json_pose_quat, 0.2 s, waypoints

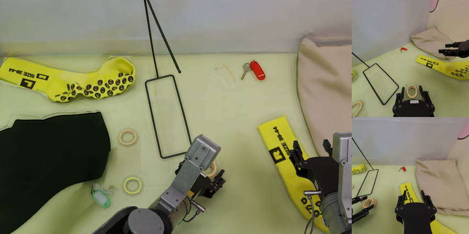R 403 -260 111, 85 3 -52, 4 -100 0, 51. L 381 -59 41, 62 -44 -64, -58 -81 -1, 52. Camera 154 -5 851, 39 2 -92, 1 -100 -1
{"right": {"position": [0.403, -0.260, 0.111], "rotation": [0.010, -0.872, -0.015, -0.488], "gripper": 0.051}, "left": {"position": [0.381, -0.059, 0.041], "rotation": [0.127, 0.862, -0.280, 0.403], "gripper": 0.052}}

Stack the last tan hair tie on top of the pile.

{"right": {"rotation": [0.010, -0.873, -0.014, -0.488], "gripper": 0.052}, "left": {"position": [0.380, -0.057, 0.053], "rotation": [0.133, 0.861, -0.284, 0.401], "gripper": 0.053}}
